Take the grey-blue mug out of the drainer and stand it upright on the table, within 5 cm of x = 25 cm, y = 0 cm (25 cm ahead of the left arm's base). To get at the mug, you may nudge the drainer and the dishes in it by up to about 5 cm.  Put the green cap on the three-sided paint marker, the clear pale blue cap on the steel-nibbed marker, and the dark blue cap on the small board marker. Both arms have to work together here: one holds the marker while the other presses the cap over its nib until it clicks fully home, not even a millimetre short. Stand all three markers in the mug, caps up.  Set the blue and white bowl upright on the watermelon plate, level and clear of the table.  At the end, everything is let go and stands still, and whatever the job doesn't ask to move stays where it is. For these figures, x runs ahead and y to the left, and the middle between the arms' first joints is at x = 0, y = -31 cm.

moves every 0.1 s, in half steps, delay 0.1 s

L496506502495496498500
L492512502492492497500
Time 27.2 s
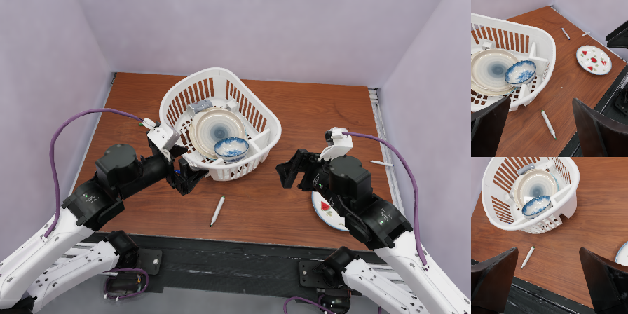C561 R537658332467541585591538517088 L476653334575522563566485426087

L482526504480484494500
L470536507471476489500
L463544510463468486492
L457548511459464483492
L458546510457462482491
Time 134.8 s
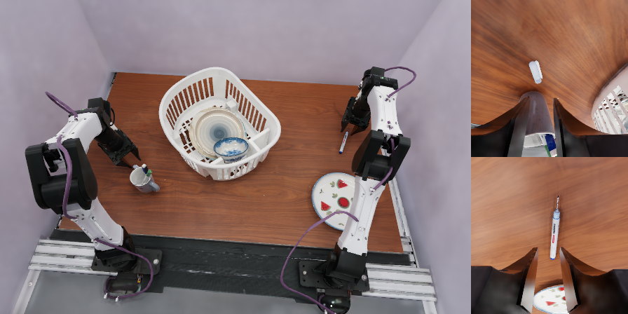C561 R606714396507598517592501460033 L414714363511599509570485570033

R501518484490502498500 L493522485475482507500
R499510489 L492518486476482509500
R497506493 L491520491476482509500
R496506495 L491526489473482508500
R497506497 L491524484473484508500
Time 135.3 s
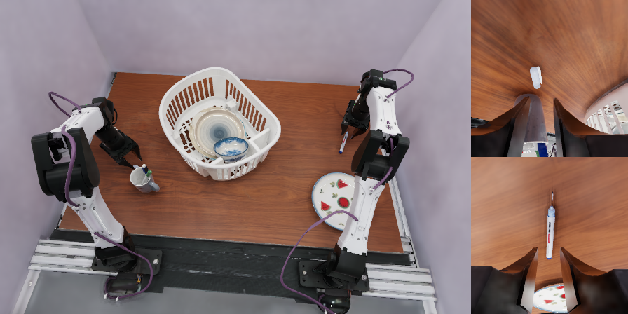C561 R606715395508599514592499460033 L414717363513599499564492577033

R497506497 L491516484480488509500
R497504499 L493508484485492511500
R496504500 L493504484490496511500
L491504484490496511500
L490504487492498510500
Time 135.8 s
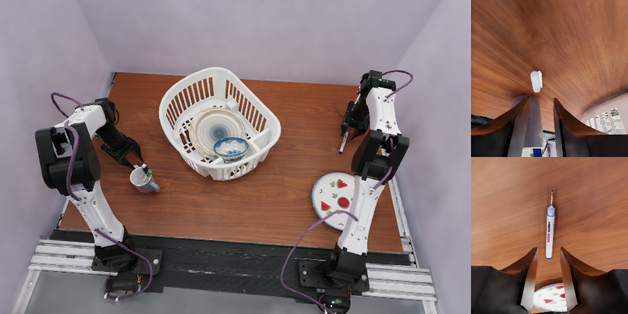C561 R606716394507599513591498460033 L414718363512599495561496579033

R499498503 L491504489493498510500
R500496504 L494504492494500507500
R500496504 L498504495
R500496504 L501502497
R500496504
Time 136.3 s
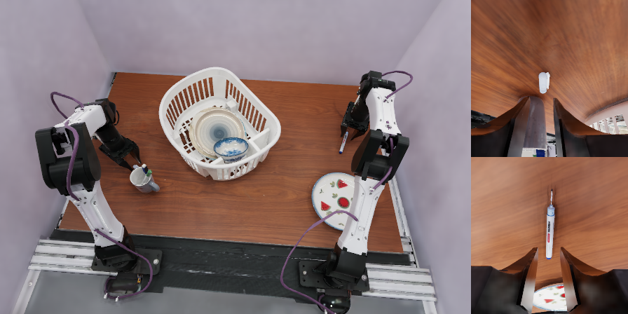C561 R606716394507599513591498459033 L412719361509599492560501580033

R502496504
R502496504
R502496504
R500496504
R500496504
R500496504
R500496504
R500496504
R502496504
R502496504
R502496504
R499498503
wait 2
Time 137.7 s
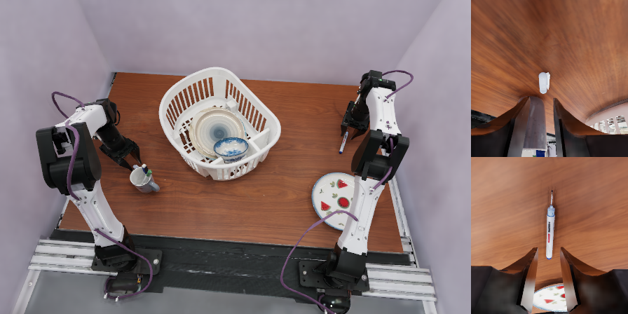C561 R606716395508599514591499459033 L412719361508599492560501580033

hold
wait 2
R499516494 L499514503
R502530490498502501500 L498528505
R502538490 L498538505500498500500
R502526499 L499542503
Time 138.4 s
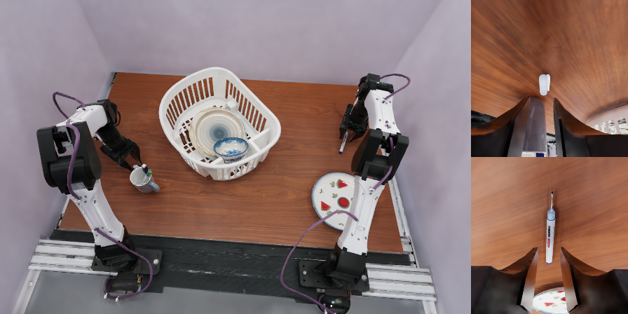C561 R606723393507599510591498459033 L412722362509599491560502580033

R504514509508502498500 L498540501
R504514509508502498500 L500542496
R505504506508502498500 L501534493
R505504506506502499500 L500526491
R505504506 L500516491
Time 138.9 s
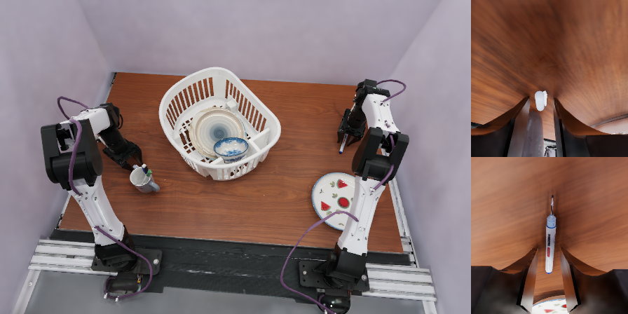C561 R606725393507599512591498459033 L412726363509599492560502580033

R505504506 L500512491
R505504506 L500512491
R505504506504502498494 L500514491500498500494
R505506506504502498494 L500514491500498500494
R505506506504502498491 L500514491500500500491
R503506503502502499495 L499514489498500501495
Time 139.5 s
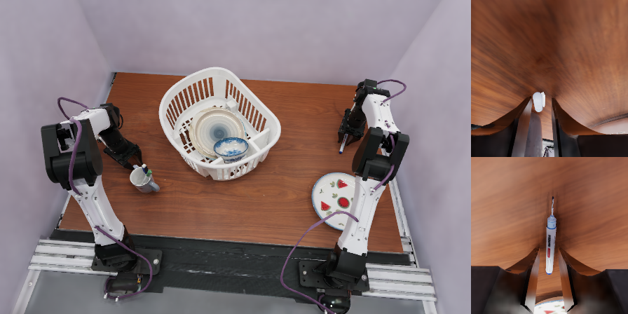C561 R606725393508599513591498459025 L413726363510599493560500580025

R503506503502500499474 L499514487498500501474
R503506501500500500476 L498512486497498503477
R500506500500500500486 L496512482495498504486
R498504496498500501491 L496512482495500504487
R499500498498500501491 L496508482495500504487
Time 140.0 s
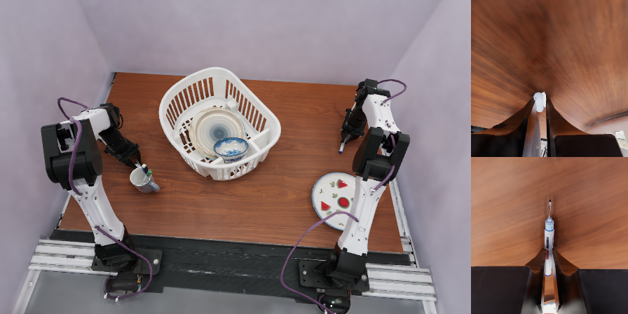C561 R607724394509599515591498459010 L413726364511599494560499580014

R498496496498500501491 L496504482
R499484498 L496498482
R499472498 L496494482
R490444493499498503491 L496478482
R482418489500496504491 L497462484
R482426484498496505491 L495464485
R484436483 L494466492
R488442488 L494468501504500505490
R490444492 L494468505507500506490
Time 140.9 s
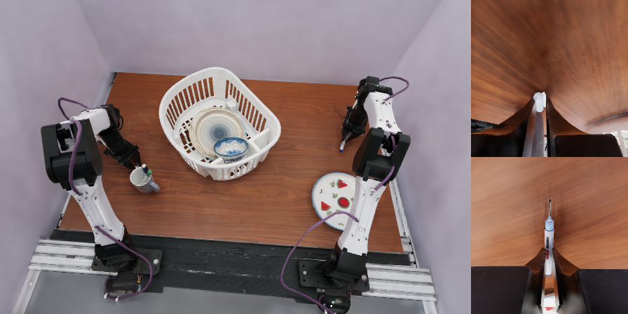C561 R606721394506599513591500459010 L413725361511599489560502580014

R491444495 L493470508507500506490
R491444495 L493470508507500506490
R494448496 L494474507506500504490
R495462494 L495484504
R497482493 L497496499
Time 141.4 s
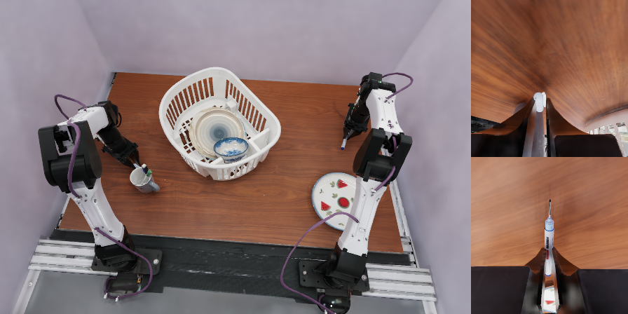C561 R605713394507598516591501459010 L413721362509599493560500580014

R498504492 L498504496
R499514494 L499504498
R499516498 L499504498
R500516500 L499504498
R500516500 L500504500
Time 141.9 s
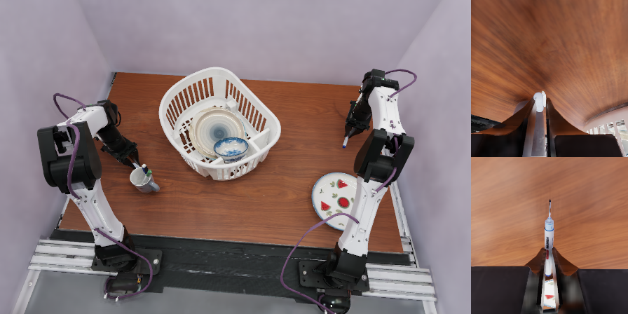C561 R605712393506599515591500459010 L413721362509599493560500580014

R500514500 L500504500
R500514500 L500504500
R500514500 L500504500
R500514500 L500504500
R500514500 L502504499
R500514500 L502504499
R500512500
R501508502
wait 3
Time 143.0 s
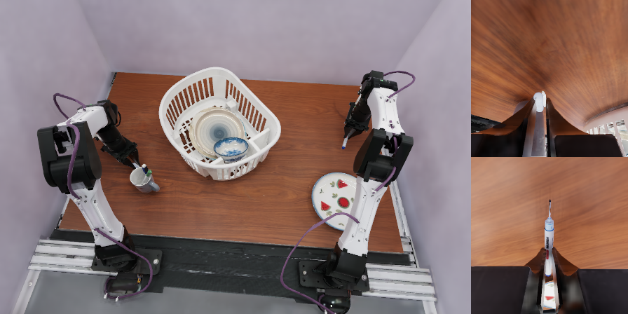C561 R605714393506599514591500459010 L413721362509599493560500580014

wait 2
R477484488503496503491 L504484500504504498490
R455472474507492506491 L507466506510508498490
R433456460512488508491 L512456512519514494490
R422422465524486509491 L515446519527518492490
R423400480536486508491 L521440521533522491490
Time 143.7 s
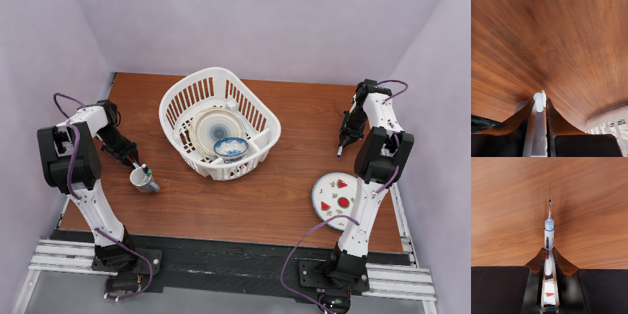C561 R596715384500599512593504464010 L413718363510599497563496577014

R427404485539486509491 L525444521537524490490
R429422480535488508491 L530452517537526490490
R428438473531488510491 L531460515534528489490
R424444469531488510491 L533462514536528488490
R422442469533488509491 L532460516539528489490
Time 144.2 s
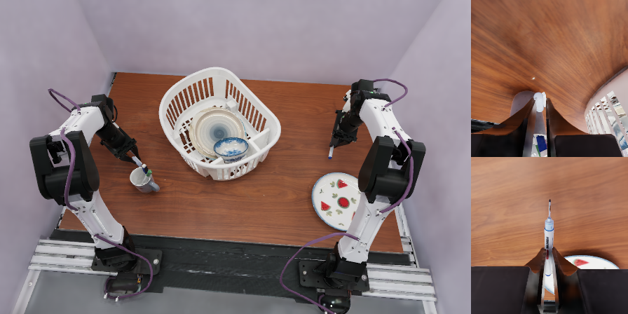C561 R584706377494597525595513472010 L416712365514598510571483568014

R421436472535488510491 L533460514539528489490
R420436475537488509491 L533456516541530488490
R420440475535490510491 L536458516541530488490
R420446473534490511491 L537458514541530488490
R418448474534490511491 L536458512541530488490
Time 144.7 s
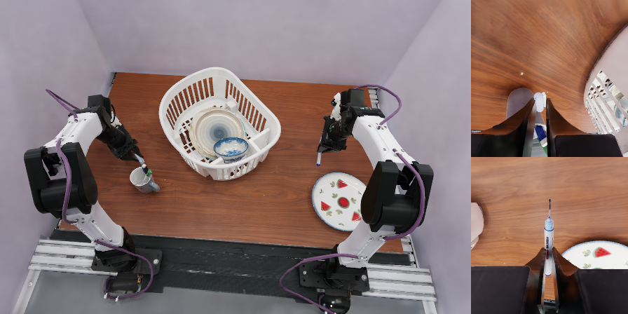C561 R569698368487591539597520485010 L420707365521595524578469555014

R417450472532490512491 L536456512541530488490
R416452470532490512491 L535456510542530490490
R417452472532490512491 L535456510542530490490
R418456469529490511491 L536456508541532488490
R419458471529490511491 L537456509543532487490
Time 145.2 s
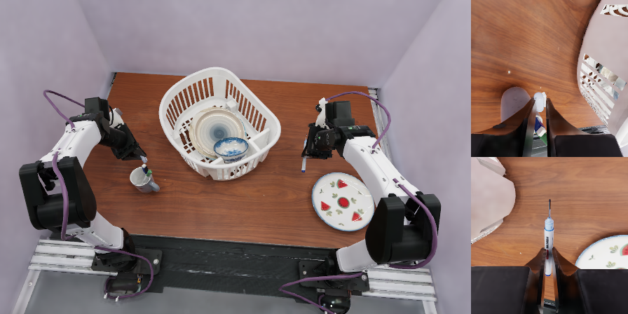C561 R553692360479584550597525499010 L424702364530589536582457538014

R421460470529492511491 L538456507543532487490
R422462469529492511491 L537456505543532487490
R425462470528494509491 L535454504543532489490
R426462472528494509491 L535452504543532489490
R425464475529494511491 L534454502543532489490
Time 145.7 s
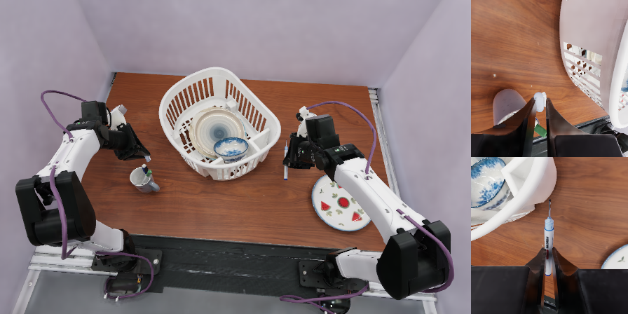C561 R535687350467575557594529516010 L429697363541579545584447516014

R427466474527494512491 L533454500543532489490
R427466474528496514491 L535454499543532489490
R426464477529496515491 L534454498543532489490
R422464478529496515491 L536452497545534488490
R422464483530496517491 L535452495545534488490
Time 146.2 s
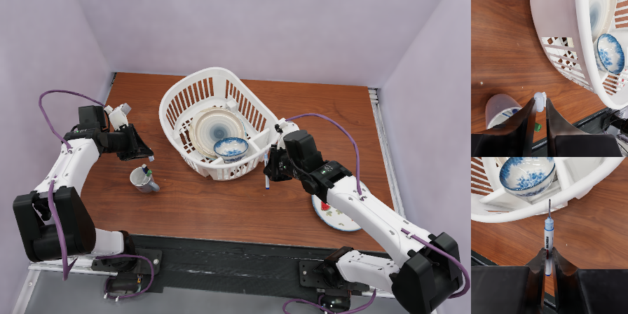C561 R519685342457566561590530531010 L434692361552569551582443494014

R419466486531496519491 L532452494545534488490
R420468488529496520491 L532454492543534489490
R418468494529498520491 L531454490543532489490
R415468497530498522491 L530454489543532487490
R412482500527498521491 L529454487544532486490
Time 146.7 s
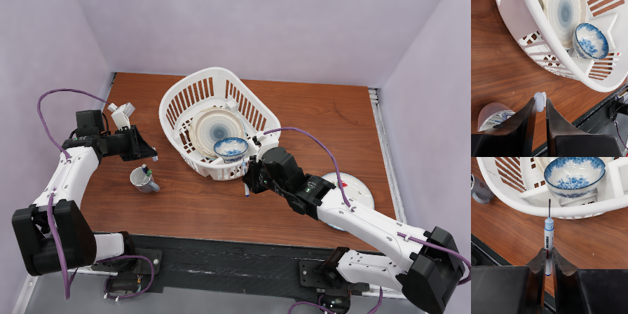C561 R502683336446555563584531545010 L439687358563557552576441472014

R413492502526496519491 L529454487545532488490
R410494506526496519491 L528454485545532488490
R409492508527496521491 L529454482545534488490
R408492511529496520491 L530454480545534488490
R409494513531496519491 L531456477543534489490
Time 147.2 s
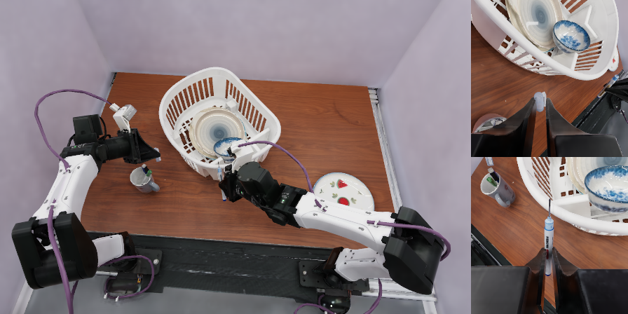C561 R485688333438546563578530555010 L443682355573545551568444452014

R410496515531496519491 L532458474543534487490
R411492517531496521491 L532456474543534487490
R410488519532496523491 L533458472543534487490
R405480523533496524491 L534460469543534487490
R428460524527500525491 L528466474537526490490
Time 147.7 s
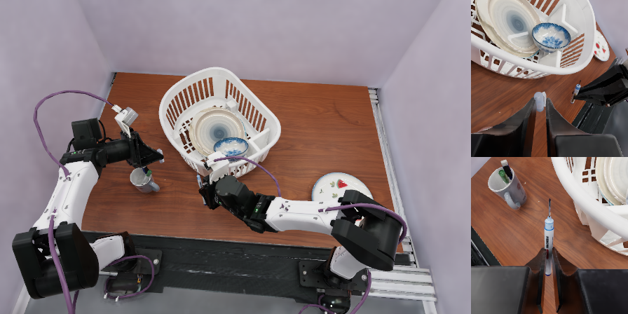C561 R470700333433539563574524563010 L447678351582533546557450434014

R428450526528500527491 L528468474535526491490
R435446525526500528491 L524470476533524490490
R432454524525500526491 L524472476531526490490
R448462517520500520491 L521478479527522492490
R456462515517502519491 L519480485521518493490
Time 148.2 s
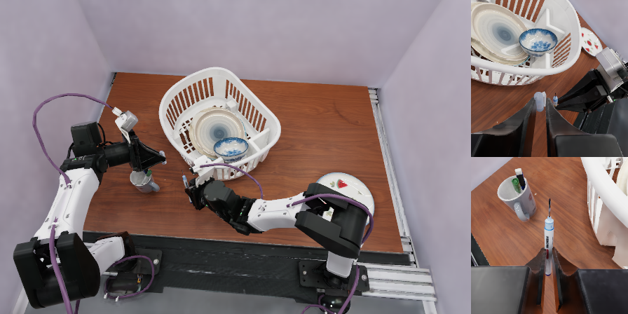C561 R462702335429531564570522567010 L449676348586526543551456426014

R461454516518502520491 L516484486517514494490
R459454516516502521491 L514484487515512495490
R463462515515502518491 L512486488515512495490
R466464513513502518491 L512486488514512496490
R466460513513502518491 L511488491511510495490
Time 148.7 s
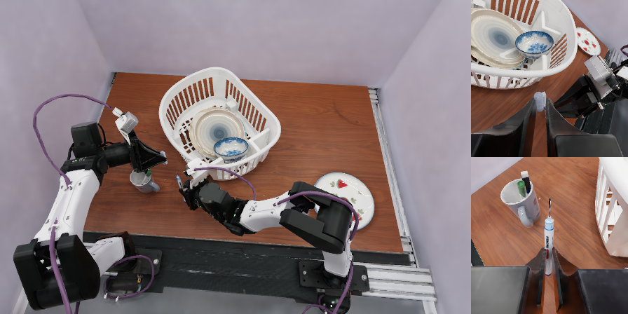C561 R457703336428526564569521570010 L450674347588523541547459422014

R468462512513502518491 L506492495507506497490
R468462512512502517491 L504496498
R474460510511502515491
R479458507509502516491
R484456507509502516491
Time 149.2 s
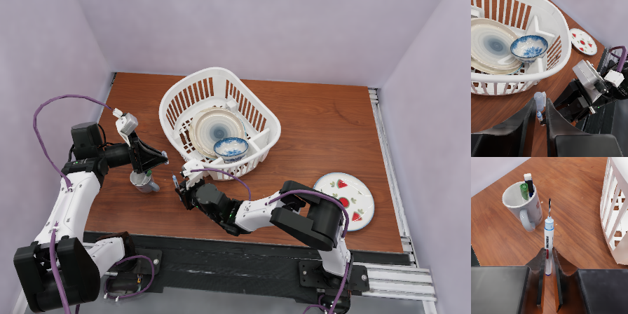C561 R455703337427523564568520571010 L451673347590520540544462419014

R485456507508504514491
R485460507508504514491
R487462506508504512491
R488466508505502511491
R494476505504502509491
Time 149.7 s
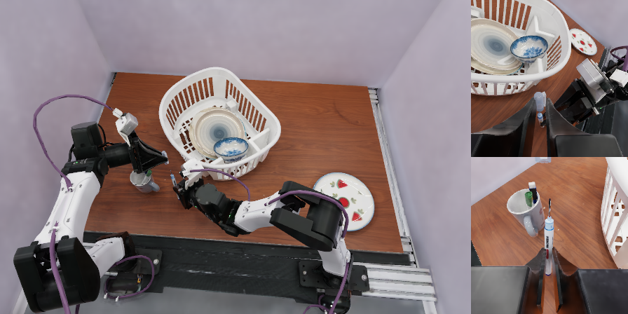C561 R453700337426518565567521571010 L451673347590520540544461419014

R498486505
R501494502
hold
hold
hold
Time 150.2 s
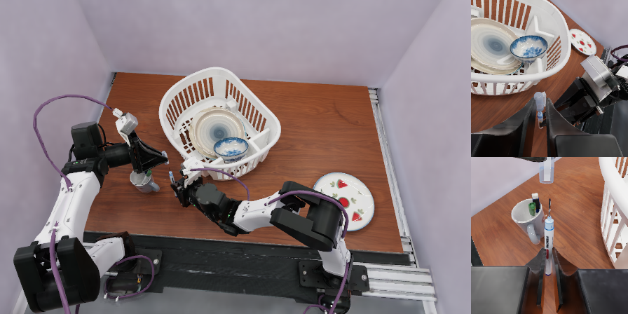C561 R452698338426516566568522570010 L451674347589521540545461420014

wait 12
R500504500 L500502500
R498504501 L500506500
R495502502 L499508503
R493502503 L499508503
R493502503 L498506505
R493502503 L499508503
R493500503 L499508503
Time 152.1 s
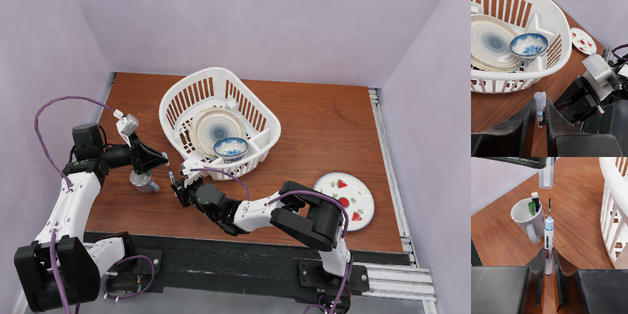C561 R453698338426516566568522570010 L451675346589521540545459421014

R493500503 L499506503
R495500502 L498502505
R496504502 L499498507507500501490
R500508500 L499498507507500501490
R500506500 L499496507507500501490
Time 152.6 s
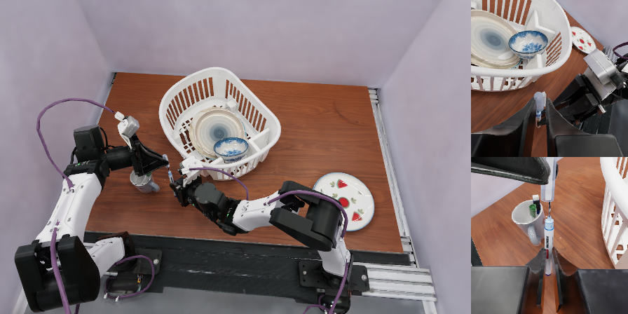C561 R452698338426516566568522570010 L451676346589521539545458421014

L497496508507500501490
L499496507
L498496505
hold
hold
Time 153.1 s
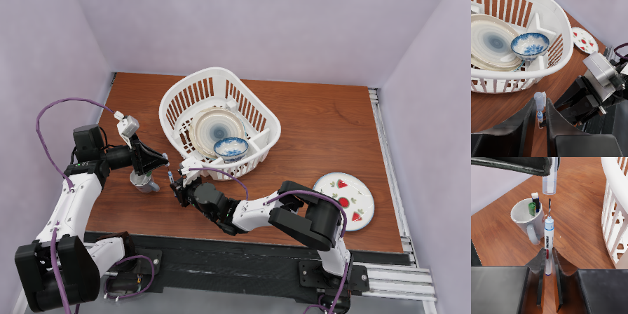C561 R452699338426516566568522570010 L451676347589521540545461420014

hold
hold
L499500503
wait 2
L500500500
L501502497500502500490
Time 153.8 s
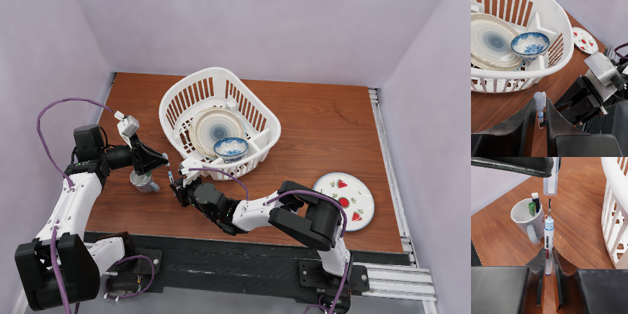C561 R452699338426516566568522570010 L451676347589521540545460420014

L501504497
L500506496497500499490
L501508493
L503508492
L503510492496502500490
L503510492
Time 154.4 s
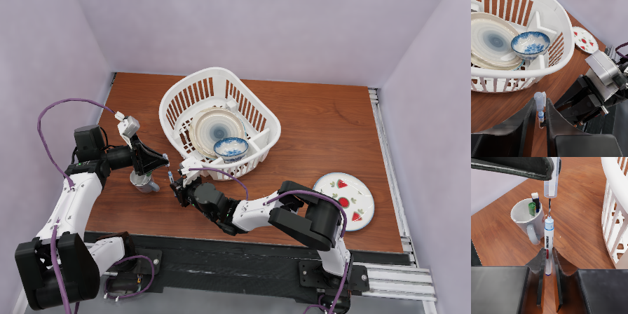C561 R452699338426516566568522570010 L451677347589521540545460420014

L501508493
L501506493
L501506493
L501506493
L501506493
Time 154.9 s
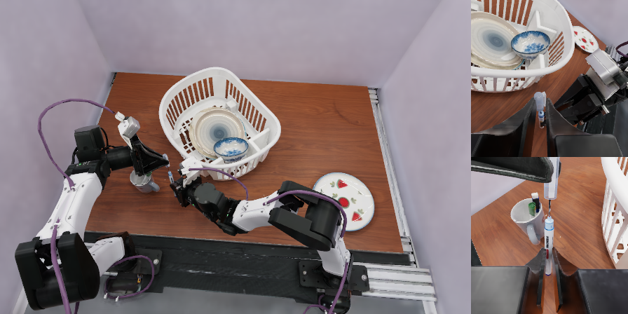C561 R452699338426516566568522570010 L451678346589521539545460420014

L502506495
L502504495
L501502497
hold
hold
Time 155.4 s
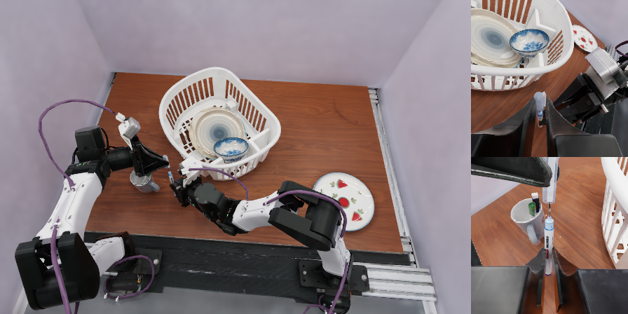C561 R452699338426516566568522570010 L451678346589522539545459420014

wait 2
L501506497
L500512496
L502516495
L500514496
L501512497
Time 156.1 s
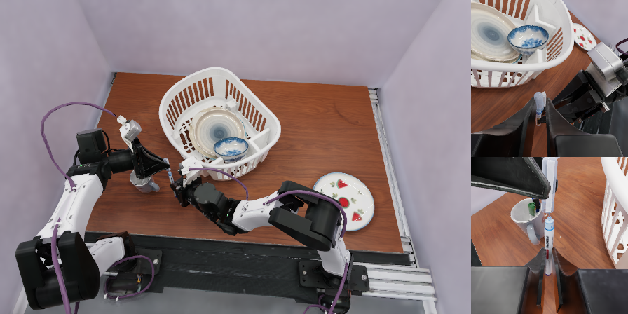C561 R452699338426516566568522570010 L451681344590522538544456422014

L501510497
L502510499506500499490
R498496501 L501512497
L502512495
R499496503 L502510495
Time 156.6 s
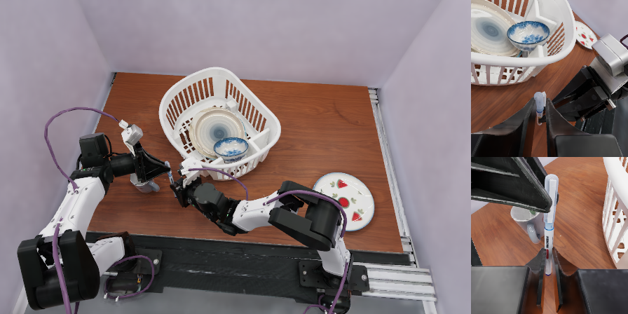C561 R452699338426518565568521571010 L452684344590522538544458421014

R496478506503502507491 L501510493500498500490
R493460510506504513491 L500514491496498500490
R491446513508504518491 L499516489491498500490
R490436516509504520491 L499516489488498499490
R490426516511506524491 L501518488487496500490
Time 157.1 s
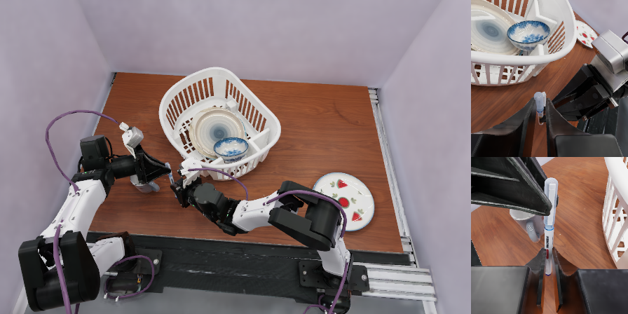C561 R452699338426517566568521570010 L452685343590521539544460420014

R489428514511504524491 L501518488487498500490
R487420515512504525491 L500520487485496500490
R488414517512506527491 L500522487485496500490
R486410517513506529491 L500522487482496499490
R487404519514506531491 L500524485482496499490
R487398519515506533491 L501526484480496500490
R486394522516506535491 L501528484480496500490
R486394522516506535491 L501526484480496500490
R486394522516506535491 L501526484480496500490
R486394522516506535491 L501526484480496500490
R486394522515506533491 L501526484480496500490
R487396519515506533491 L501526484480496500490
R487396519515506533491 L501526484480496500490
R487398519515506533491 L501526484480496500490
R490408516513504529491 L501528484480496500490
R488412512513502529491 L499530483478494499490
R490414511512502527491 L501530482476494500490
R489418509512502527491 L501532482476494500490
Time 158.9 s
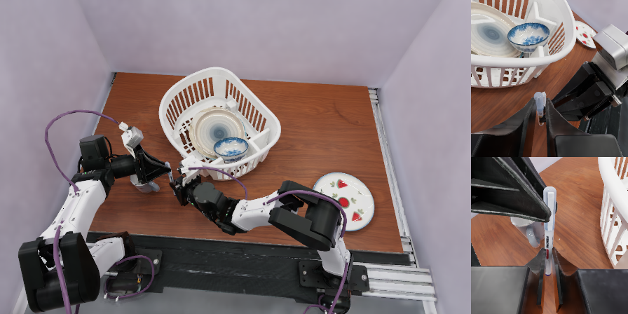C561 R451697339427515567569522569010 L452683344590520539544463418014

R489420509512502525491 L501536482473494499490
R491424509512502525491 L501538482471494500490
R490428507512500525491 L500542480470494501490
R489430505509500524491 L499544478468492502490
R489436505509500524491 L499546478468492502490
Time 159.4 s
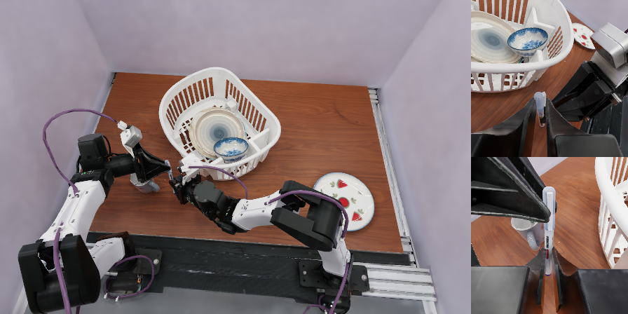C561 R452695339428514568569521569010 L452681344591518538542466416014

R489440505509500524491 L499550478468492502490
R489440505509500524491 L499550478465492501490
R489444505509500524491 L501552478465492501490
R488444503509500524491 L500552476465492501490
R488444503509500524491 L500552476465492501490
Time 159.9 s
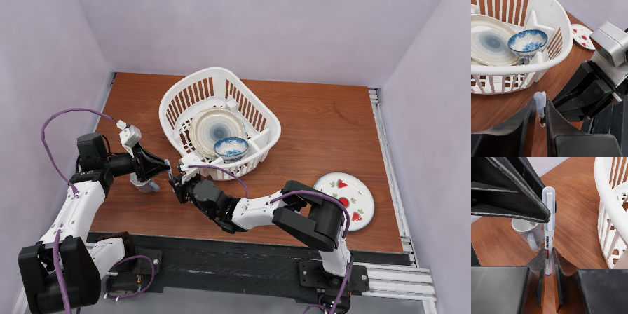C561 R451694340428514568569521569010 L452681344590518539543467416014

R488444503509500524491 L500554476465492501490
R491476495505496515491 L500544480470494501490
R495506489500494504491 L500536485476494500490
R494512487499494503491 L500536487476494500490
R500540480495492494491 L498526492480494500490
R505570472491490484491 L498520495485496500490
R505574472492490482491 L499520494487496500490
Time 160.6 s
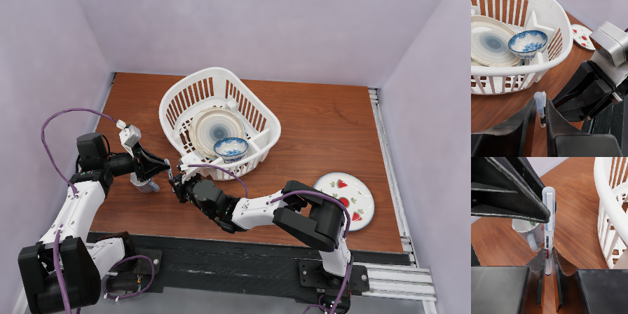C561 R451694340428514568569522569010 L452680344591517539542467416014

R511602462488488473491 L499510498491496500490
R519632454482486464491 L499502503496498500490
R520636453481486463491 L497504503
R520636453481486463514 L497504503
R520636453483486464512 L497504503
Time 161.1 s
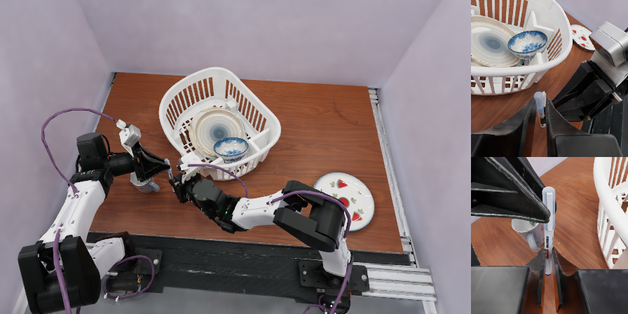C561 R451692340428513568569523569016 L452681344591517538542465416014

R522638452483486462511 L497502503498498501490
R530668449479486455500 L498498505
R531694446476484447500 L498498505
R531702446475484445500 L498498505
R532704446474484444500 L496498506
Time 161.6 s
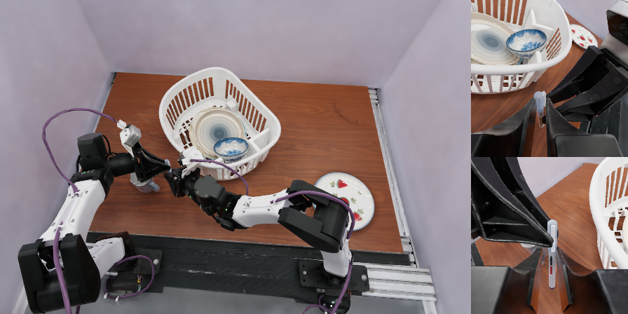C561 R451686342428507569568525569021 L452681344591517538542464416014

R532704444474484444500 L496498506
R532702446474484444500 L498498505
R533700447475484445500 L498498505
R532696450475486445500 L498496505
R531680457479490448500 L498494505
R530640473483496457500 L499492503
R530592493488502468500 L501492502
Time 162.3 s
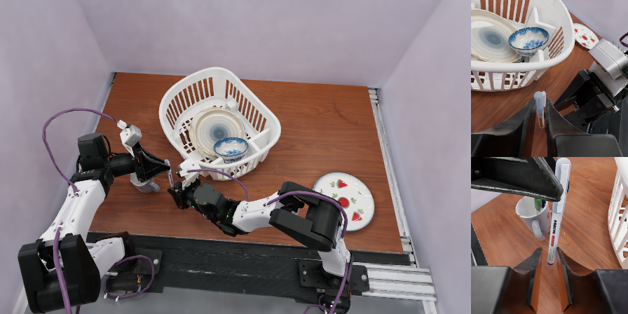C561 R451705333424524560565520574022 L452682345590519539544464418014

R526530513498508486500 L502496499502502499490
R519488522504512498500 L502502495497502499490
R522460523508514507504 L503510492491500500490
R525438521511516515500 L502516490488500499490
R529432515509516516500 L499512489489498501490
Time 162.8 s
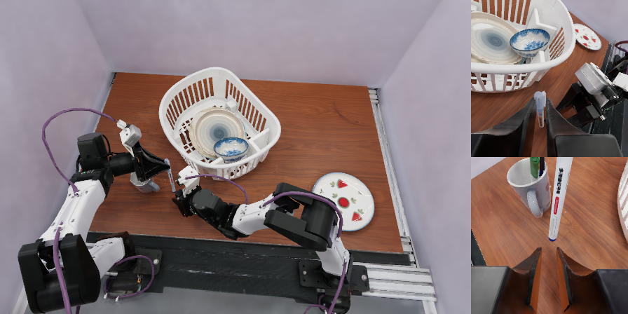C561 R454711331424530558565518574024 L451682345590519540544465417014

R529426511509514516500 L498508490492498502490
R536406512506518508500 L491496491497496508490
R551398514499522498500 L487482491503496512490
R544414519498522496500 L488480492505496511490
R546416529492524488500 L485480491508496512490
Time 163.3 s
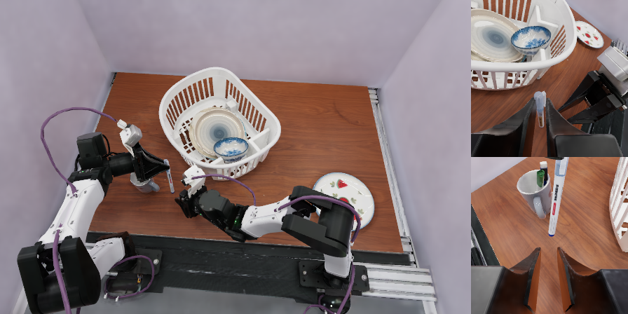C561 R458697329424526559564521574025 L451679345589522541546470417014

R546430538486526478500 L482486490506496513490
R547432545481526469500 L480482489505494515490
R550408552481528469500 L478476490510494517490
R561404562482530466500 L477476488510494517490
R567430560482530466500 L479484488507496515490
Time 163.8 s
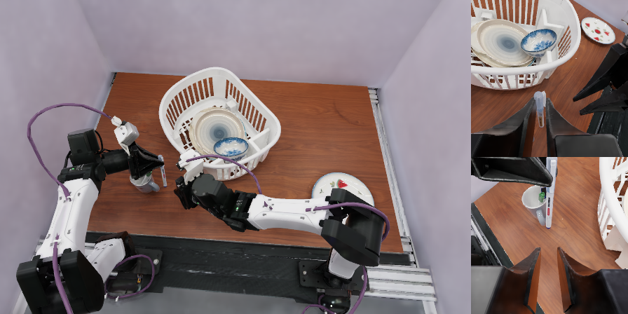C561 R459681333431540560571520568025 L447674345585526546551483416014

R576448560481530463500 L474486486508494518490
R581458562481528458500 L471486485509494520490
R585458576481530458500 L467486480512494525490
R585466584480530456500 L466488478512496527490
R587502585476528452500 L469500485513500525490
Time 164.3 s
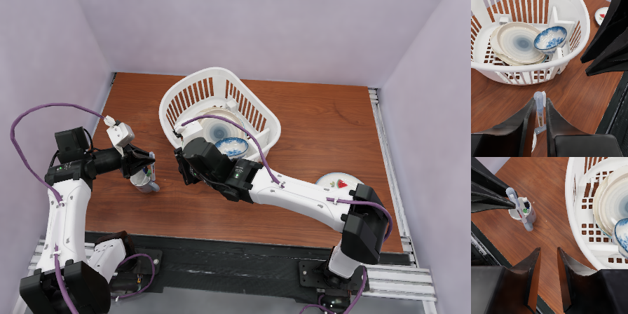C561 R466668344445556562580515558025 L441670345579532553555501417014

R590526582472526449500 L474514492515502519490
R589542576472524449500 L486516493510504513490
R590546571475524450500 L494514492505502506490
R585554565477520454500 L499514489
R579560558479520455500 L501514488493500499490
